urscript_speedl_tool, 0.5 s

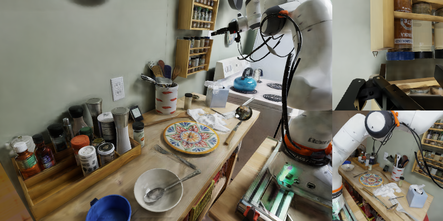R 329 10 1262, -88 34 34, -37 -1 -93, 74. Camera 468, 2 45 90, 100 -4 0

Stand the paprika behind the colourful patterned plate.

speedl(in_tool([0.000, -0.001, 0.034, 0.00, 0.00, 0.00]), a=5)
rq_move(41)
